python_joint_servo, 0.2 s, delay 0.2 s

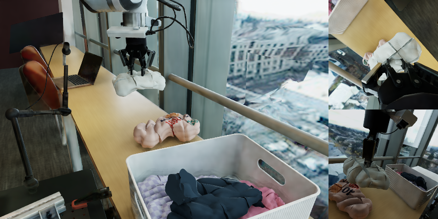R joints 35 31 6 -82 -4 112 -7, 545 447 292, 0 -1 -100, -76 65 0, 40. Camera 295 -420 527, 35 85 -39, 92 -38 0
arm.servo_j([0.607, 0.542, 0.107, -1.424, -0.076, 1.954, -0.126])
arm.gripper.move(0.040)

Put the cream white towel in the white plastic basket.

arm.servo_j([0.502, 0.428, 0.096, -1.611, -0.064, 2.035, -0.235])
arm.gripper.move(0.000)
